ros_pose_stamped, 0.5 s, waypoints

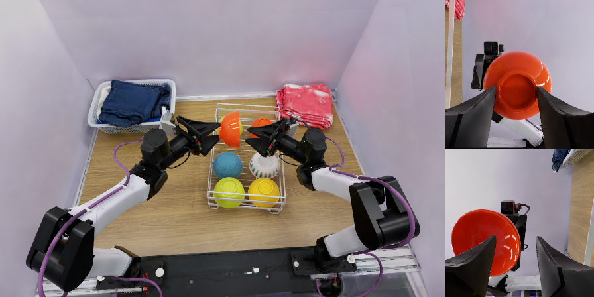R 348 -96 251, 64 77 3, -3 7 -100, 50. L 332 18 302, 67 -74 -1, 6 4 100, 52. Camera -134 25 896, 56 -3 -83, -6 -100 0
right_pose: {position: {x: 0.3482, y: -0.0965, z: 0.2510}, orientation: {x: -0.645, y: 0.259, z: -0.223, w: 0.683}}
right_gripper: {position: 0.0499}
left_pose: {position: {x: 0.3315, y: 0.0182, z: 0.3018}, orientation: {x: 0.653, y: 0.281, z: 0.228, w: 0.665}}
left_gripper: {position: 0.0518}

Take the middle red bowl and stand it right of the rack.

right_pose: {position: {x: 0.3479, y: -0.0955, z: 0.2594}, orientation: {x: -0.640, y: 0.247, z: -0.227, w: 0.691}}
right_gripper: {position: 0.0497}
left_pose: {position: {x: 0.3325, y: 0.0202, z: 0.3125}, orientation: {x: 0.641, y: 0.270, z: 0.239, w: 0.678}}
left_gripper: {position: 0.0107}
